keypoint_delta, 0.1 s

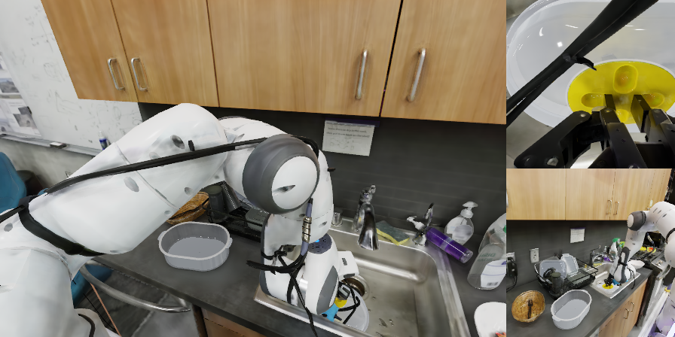R 216 753 521, 26 93 25, -71 0 71, 24. Camera 820, -2 47 88, 100 5 0

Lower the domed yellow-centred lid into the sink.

R499497499487501514513500487
